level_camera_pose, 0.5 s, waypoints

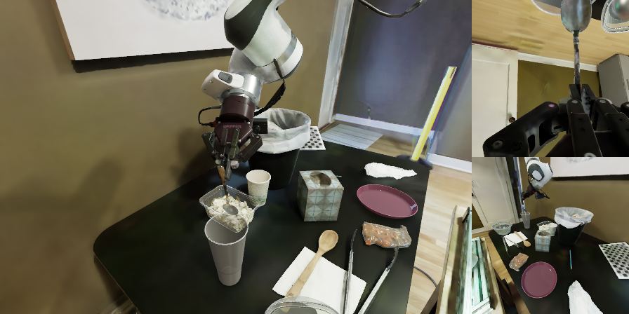R -29 237 385, -19 63 -75, 96 -4 -28, 9. Camera 553, -1 46 89, 100 3 0
R493559346481563425596496472009

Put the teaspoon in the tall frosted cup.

R490556343481559421597500476000
